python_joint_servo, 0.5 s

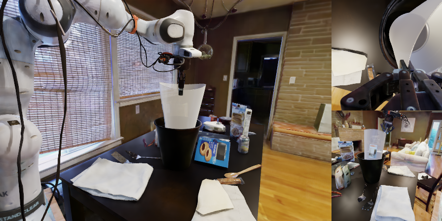R joints 9 8 -23 -89 12 102 37, 625 -95 457, 12 13 -98, 78 60 17, 4. Camera -2 -594 538, 71 68 -21, 69 -72 1
arm.servo_j([0.166, 0.138, -0.410, -1.559, 0.201, 1.785, 0.654])
arm.gripper.move(0.004)

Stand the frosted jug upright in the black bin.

arm.servo_j([0.225, 0.147, -0.383, -1.675, 0.126, 1.902, 0.890])
arm.gripper.move(0.000)
